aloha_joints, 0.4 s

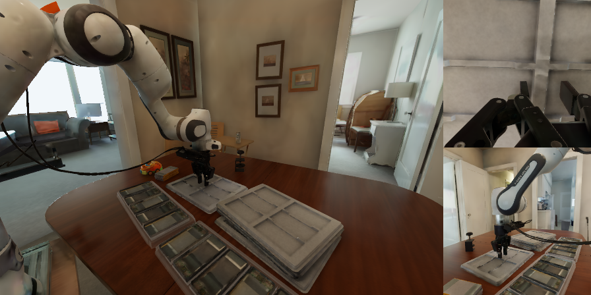R joints 5 38 8 -105 -8 141 11, 624 144 34, -2 0 -100, -13 99 0, 42. Camera 181 -494 438, 64 72 -29, 74 -67 -2
[0.092, 0.655, 0.139, -1.835, -0.142, 2.465, 0.199, 0.47]

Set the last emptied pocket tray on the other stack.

[0.102, 0.716, 0.128, -1.772, -0.146, 2.464, 0.220, 0.47]
